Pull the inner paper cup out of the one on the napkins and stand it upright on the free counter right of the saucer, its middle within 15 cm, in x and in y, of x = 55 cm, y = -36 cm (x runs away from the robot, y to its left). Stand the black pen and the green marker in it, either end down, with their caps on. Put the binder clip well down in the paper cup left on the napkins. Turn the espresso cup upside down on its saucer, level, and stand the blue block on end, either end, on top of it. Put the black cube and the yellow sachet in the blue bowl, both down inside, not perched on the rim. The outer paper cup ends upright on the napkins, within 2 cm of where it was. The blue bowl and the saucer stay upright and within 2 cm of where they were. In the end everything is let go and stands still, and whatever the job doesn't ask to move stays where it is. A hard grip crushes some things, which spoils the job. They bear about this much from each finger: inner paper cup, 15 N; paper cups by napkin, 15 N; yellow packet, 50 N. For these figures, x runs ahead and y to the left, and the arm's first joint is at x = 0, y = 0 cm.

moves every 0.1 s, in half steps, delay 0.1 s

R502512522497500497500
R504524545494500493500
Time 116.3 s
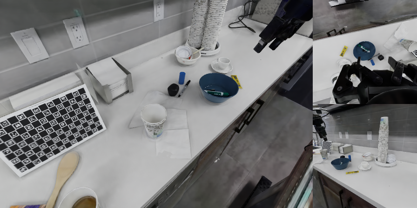C547 R589567373476597508415484450087e679489276

R506536571493500491500
R506544594492500488500
R506544600492500488500
R503544605492500486500
R502544608492498486500
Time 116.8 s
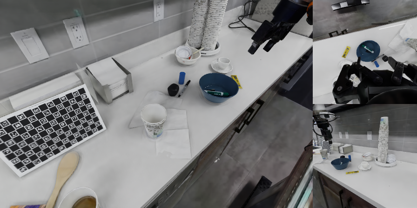C547 R590575383481598502414485452087e671486286

R504544609494498485500
R504544609492498486500
R506544609491498484500
R507544606491498484500
R509544605489498484500
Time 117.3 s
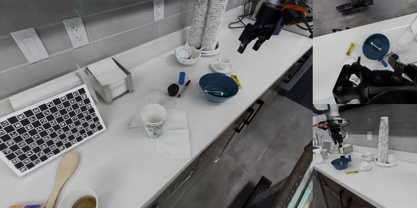C547 R591583399487599499412488453087e660484301

R511544603489496482500
R510542601487496483500
R510542601487496483500
R510542601487496483500
R510544601487496483500
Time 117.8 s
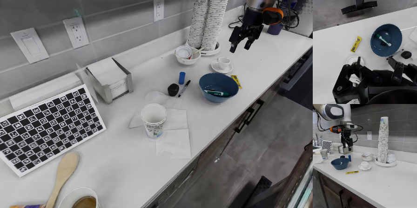C547 R592592415494600493412492454087e649488318

R510544601487496483500
R511544603487496485500
R511544603487496485500
R510542601487496485500
R508538593487496485500
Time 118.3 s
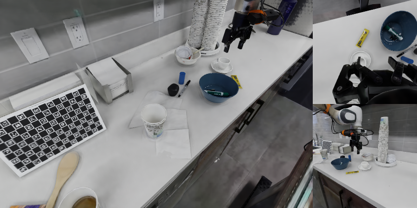C547 R594601432502599486411496454087e638498336

R505534584490498486500
R504528572490498488500
R505516553493496491500
R506510544493496491500
R507506538494496493500
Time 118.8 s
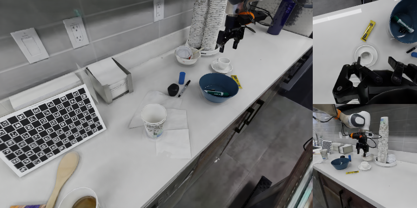C547 R594607443507598482411498454087e633508347

R507504533496496493500
R509506531496496493500
R510506528496498493500
R510506526496498493500
R510506526496498493500
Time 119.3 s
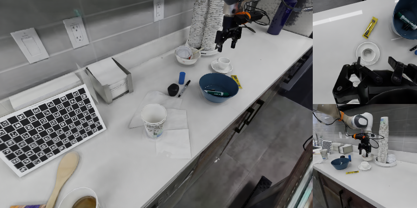C547 R594609447509598480411499454087e631514351

R511504524496498495500
R509500518496496495500
R510498512497496497500
R509496508
R508494506
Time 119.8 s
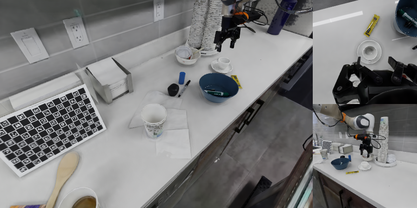C547 R594610450510597479411499454087e630517354

R509494504
R507496504
R505500503
hold
hold
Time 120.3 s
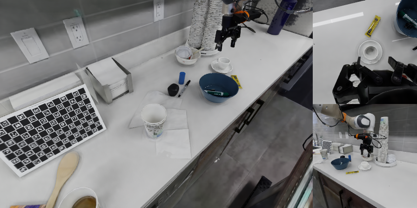C547 R595609450511597479412499453087e630518355

hold
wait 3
R503512497
R505526495
R506542492
R509556489
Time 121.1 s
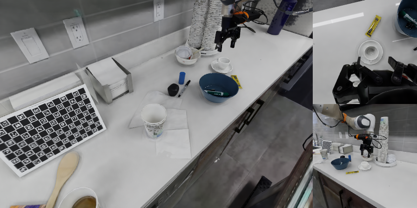C547 R596611450512597478412500452087e630519355

R510562491
R508560491
R506552492
R504542493
R502534493
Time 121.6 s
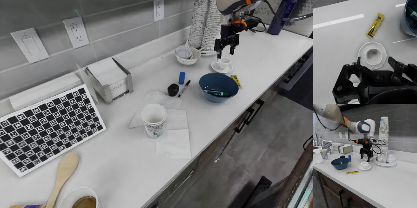C547 R597620449513596477412500452087e629521356

R500528494
R498524494
R498524494
R498526494
R498526494
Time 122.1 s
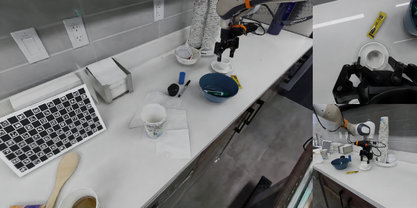C547 R598624448513596477412500452087e629521356

R496520495
R495516495
R495510497
R495508497
R495508497
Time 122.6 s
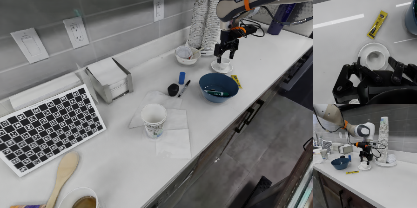C547 R598626447513596477412500452087e629521356

R495508497
R496506495
R498500492
R498494492
R498492494
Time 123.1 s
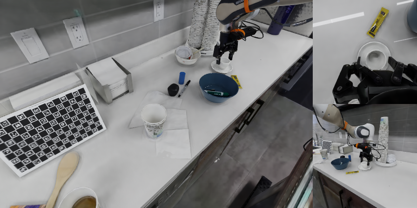C547 R598628448512597478412500452087e629521356

R499492496
R499496498
hold
hold
R498504501
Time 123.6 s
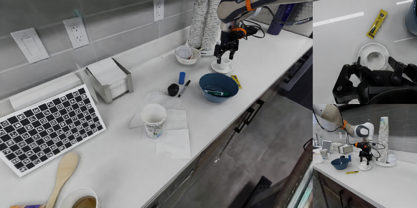C547 R598626447511597479412500452087e630519355

R499504502
hold
hold
hold
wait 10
R499498504499502498460
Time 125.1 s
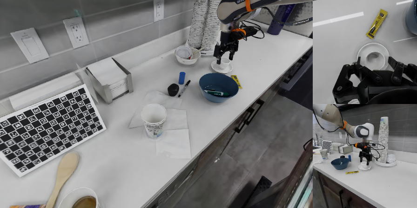C547 R598627447511597478412500452087e630519355

R499498502499502498460
R498498501499500498460
R499498498499500498460
R501498498499500498460
R501498496498500499460
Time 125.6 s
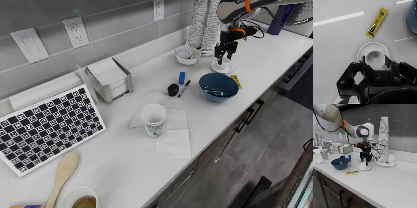C547 R598627448511597479412500453062e630520356

R503498495498500499460
R503498495498500499460
R503498495
R501498498
hold
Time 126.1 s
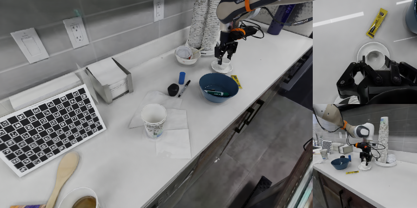C547 R598627447511597478412500453062e629520356

hold
R502484499
R502470499
R508458498507496504490
R515450496512494507490
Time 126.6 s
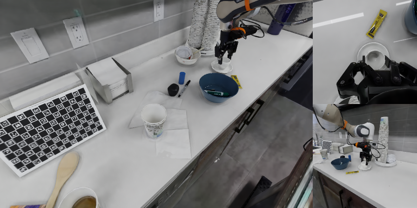C547 R598626447512597478412500453062e630519355

R530456489520488513490
R545468481528482517490
R558482471533476522490
R566492460536472525490
R567494452537470527490
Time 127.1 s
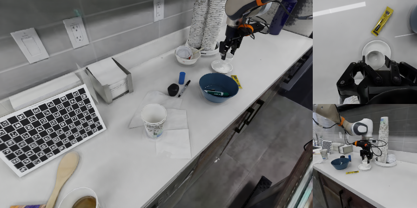C547 R602621451506599491415500448062e634511350

R568492447537470529490
R563488445538470533490
R559484446539470535490
R559482446538470533490
R560482448538470533490
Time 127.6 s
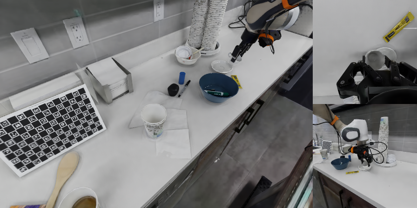C547 R613622448487599512424498436062e644499340

R561480451540472530490
R564480455540472530490
R568480460539472526490
R570480461539472526490
R573482465539474526490
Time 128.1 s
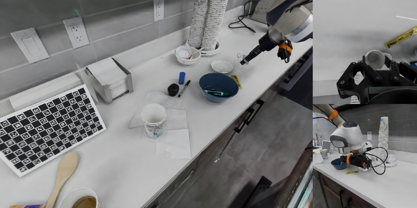C547 R622621444461588526435494424062e654494335

R570484461537474527490
R566486460533472528490
R564488461531472529490
R561496460530474531490
R562504462528474532490
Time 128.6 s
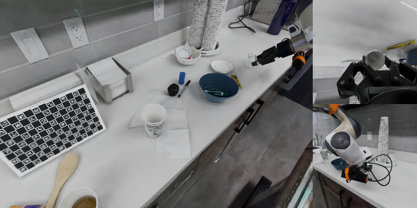C547 R633620441439571534448496415062e662494335

R560520464526476532490
R557530467524476533490
R541528478519484524490
R534532486516486518490
R523532491515488515490
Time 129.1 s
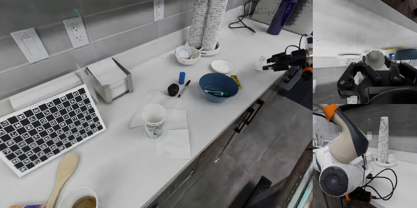C547 R643622435421551533460497408062e671498340

R517528493512488513490
R514530492509492508490
R514528492507494504490
R510526491507494502490
R507522490506494500490
